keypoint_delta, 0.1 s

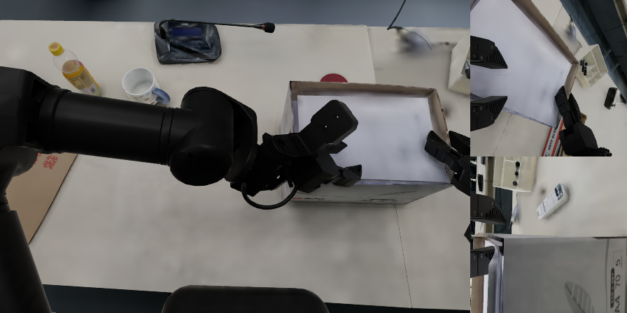R 433 646 267, 3 64 77, -100 1 3, 35. L 198 580 199, 66 70 28, 44 -5 -90, 44. Camera 848, -3 94 34, 100 3 0

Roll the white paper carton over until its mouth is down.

R499501499504500501495500500 L503509503509493471523493487
